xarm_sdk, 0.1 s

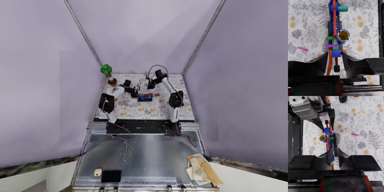R 387 -45 190, -2 83 -56, 99 -5 -11, 24. L 341 76 103, 4 -80 -60, -100 -6 1, 50. Camera -175 -4 972, 50 0 -87, 1 -100 0
right.set_servo_cartesian([387.1, -45.4, 189.8, -168.9, -55.1, 77.8])
right.set_gripper_position(230)
left.set_servo_cartesian([340.8, 75.7, 103.0, 179.2, -53.2, -86.0])
left.set_gripper_position(490)

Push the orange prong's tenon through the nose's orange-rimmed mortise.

right.set_servo_cartesian([387.0, -45.3, 189.9, -168.9, -55.1, 77.8])
right.set_gripper_position(218)
left.set_servo_cartesian([336.5, 76.7, 113.3, 177.2, -52.9, -84.7])
left.set_gripper_position(507)
